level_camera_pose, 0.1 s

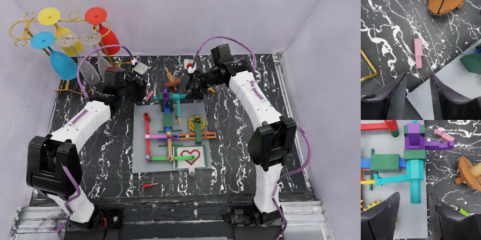R 35 678 388, -86 50 -2, -3 0 100, 40. L -156 733 420, 42 63 65, 83 2 -56, 33. Camera 839, 1 93 37, 100 -1 0
R509670347414550498497500600040 L461683355542563565583502444033

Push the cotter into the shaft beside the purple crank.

L461688357537565567586502450032
